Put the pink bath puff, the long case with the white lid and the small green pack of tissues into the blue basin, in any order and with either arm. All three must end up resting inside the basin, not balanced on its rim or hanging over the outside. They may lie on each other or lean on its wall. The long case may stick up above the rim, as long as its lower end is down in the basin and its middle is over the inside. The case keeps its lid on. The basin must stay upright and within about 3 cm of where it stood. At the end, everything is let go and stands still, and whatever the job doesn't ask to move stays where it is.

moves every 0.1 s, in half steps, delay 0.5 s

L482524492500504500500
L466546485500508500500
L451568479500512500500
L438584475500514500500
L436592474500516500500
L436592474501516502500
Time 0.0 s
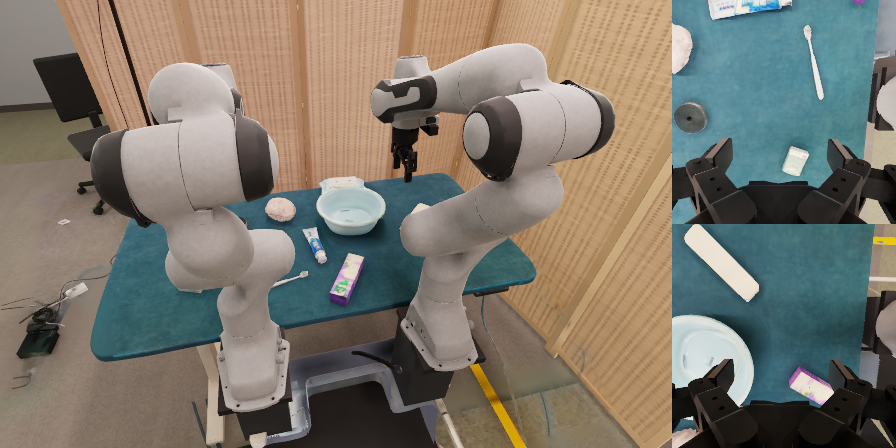C537 R551638493503600498522497402085e575552379 L430636468500600499519499402085e453553351

L436592474501516502500
L438590475501516502500
L438588475500518500500
L438588475500518500500
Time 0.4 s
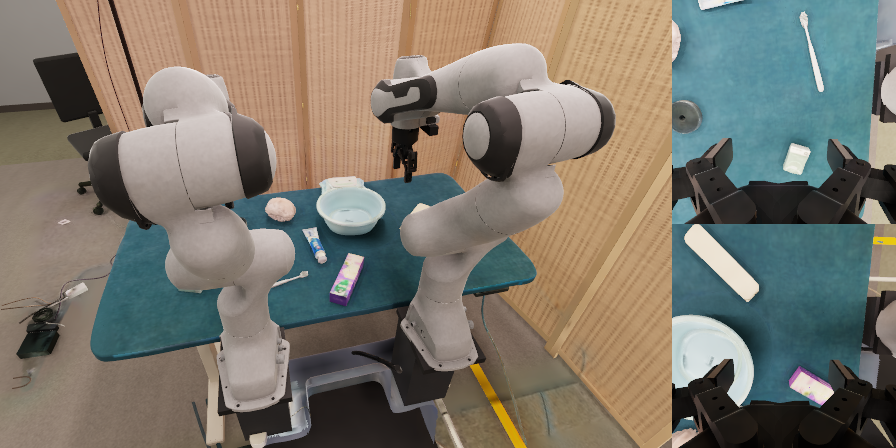C537 R551638493503600498522497402085e575552379 L424644465501600499514499401085e452552352

L436590474500518500500
L436590474501516502500
L438592473499516503500
L438592473498516501500
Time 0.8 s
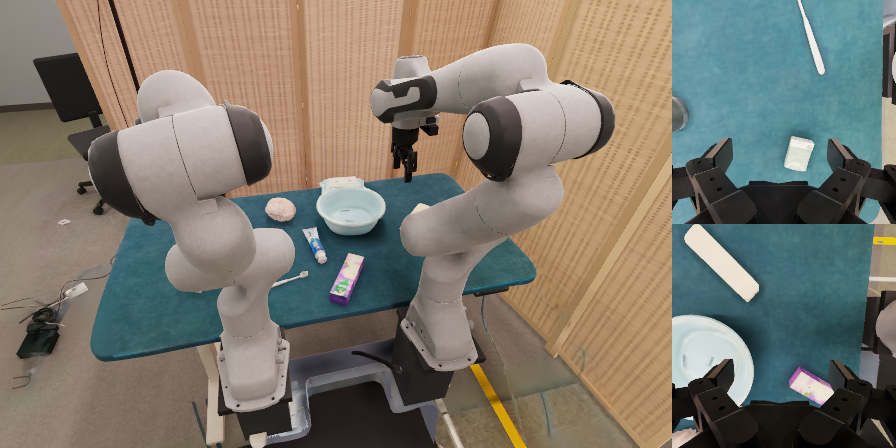C537 R551638493503600498522497402085e575552379 L416655462500600500507500400085e451551355

L438592473498516501500
L438592473498516501500
L437592471498516501500
L439588472496516501500
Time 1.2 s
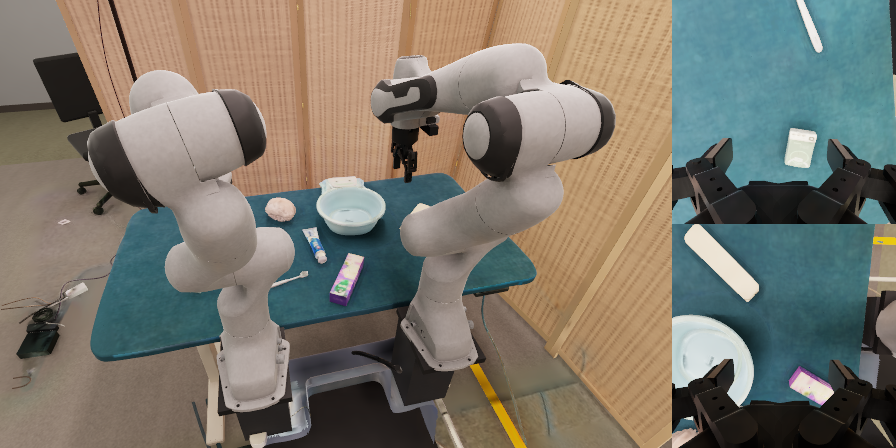C537 R551638493503600498522497402085e575552379 L407667458501600500500500400085e449549361

L452572478497514503500
L458562480497510503500
L462554485497508503500
L462546487499506503500
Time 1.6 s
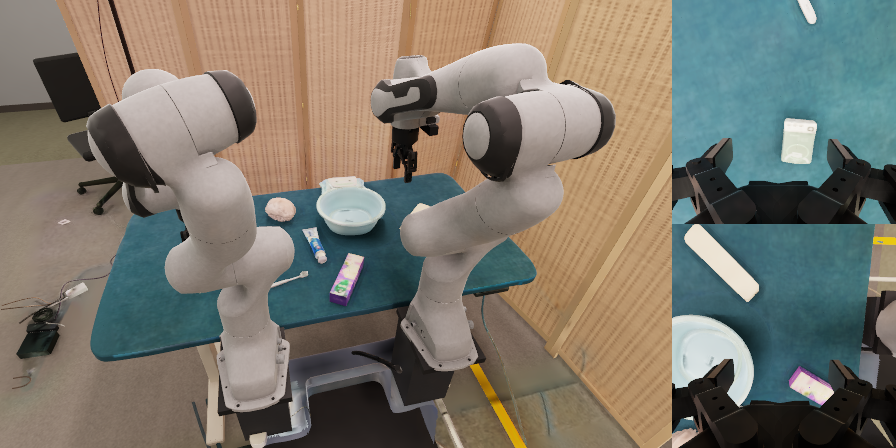C537 R551638493503600498522497402085e575552379 L398679454501600501492501400085e444546372

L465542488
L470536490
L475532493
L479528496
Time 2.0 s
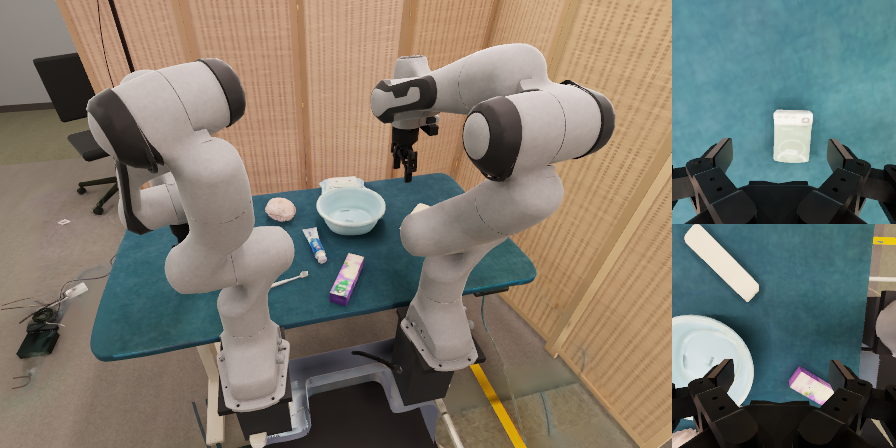C537 R551638493503600498522497402085e575552379 L393688451500600500487500401085e439545382

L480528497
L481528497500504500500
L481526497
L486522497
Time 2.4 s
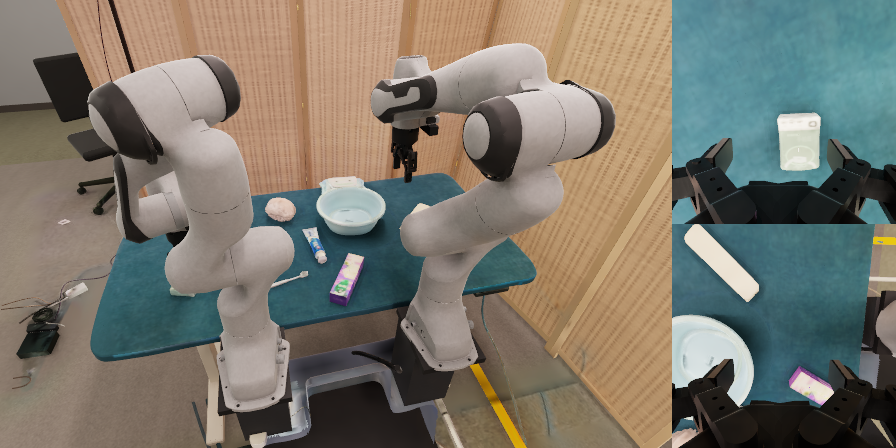C537 R551638493503600498522497402085e575552379 L390692450500600500486500401085e436545387

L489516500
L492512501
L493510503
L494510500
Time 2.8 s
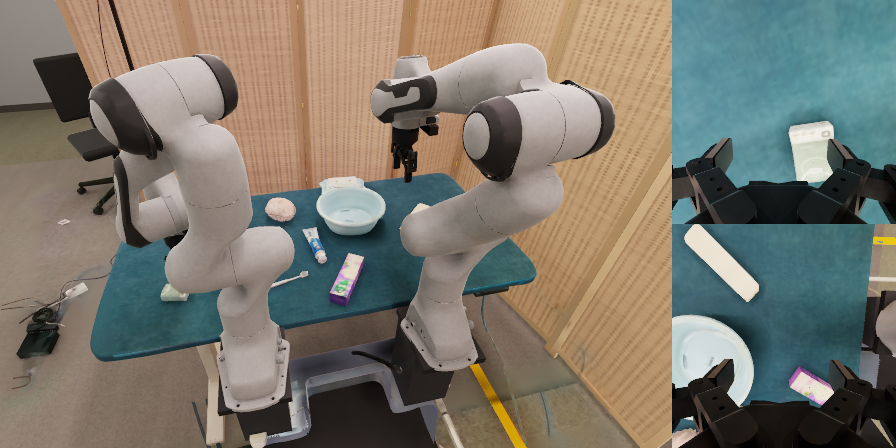C537 R551638493503600498522497402085e575552379 L387695449500600500485500401085e435545391

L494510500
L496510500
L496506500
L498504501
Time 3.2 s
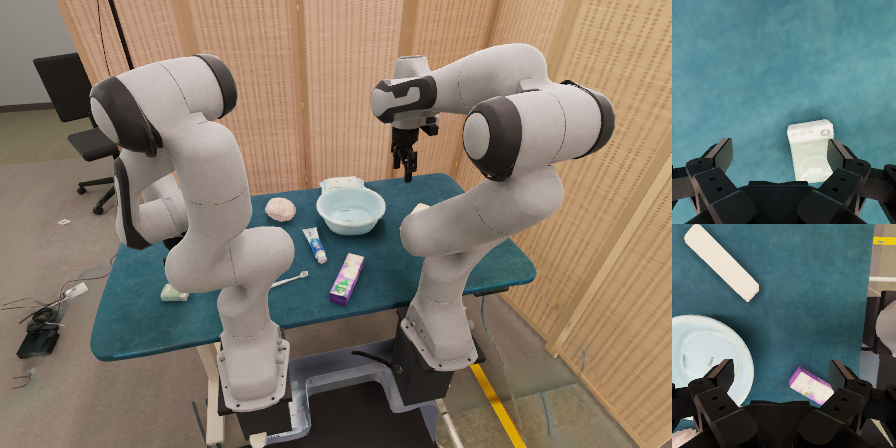C537 R551638493503600498522497402085e575552379 L387695449500600500485500401085e434545393

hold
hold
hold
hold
